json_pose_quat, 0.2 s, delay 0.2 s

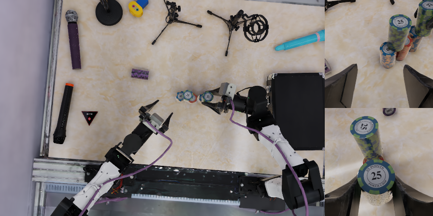R 327 -43 114, 20 94 -26, 97 -24 -11, 39. L 273 117 142, 80 -57 -17, -58 -81 0, 66. Camera 217 116 1281, 5 0 -100, 7 -100 0
{"right": {"position": [0.327, -0.043, 0.114], "rotation": [0.408, -0.645, -0.463, -0.450], "gripper": 0.039}, "left": {"position": [0.273, 0.117, 0.142], "rotation": [0.197, 0.728, -0.232, 0.614], "gripper": 0.066}}

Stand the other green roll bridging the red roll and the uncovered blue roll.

{"right": {"position": [0.329, -0.030, 0.134], "rotation": [0.421, -0.592, -0.482, -0.490], "gripper": 0.027}, "left": {"rotation": [0.197, 0.728, -0.233, 0.613]}}
